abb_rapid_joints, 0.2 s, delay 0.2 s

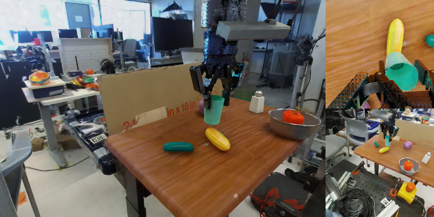R joints 39 20 -32 -125 15 140 12, 551 71 104, -1 -2 -100, 26 97 -2, 49. Camera 275 431 253, 76 -55 -35, -59 -81 -1
MoveAbsJ [39.4,19.9,-31.8,-125.1,14.8,140.4,12.3], vmax, fine, tool0;
g_MoveTo 49.4;

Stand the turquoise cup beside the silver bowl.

MoveAbsJ [39.7,10.4,-35.3,-138.2,10.2,146.3,9.6], vmax, fine, tool0;
g_MoveTo 9.0;
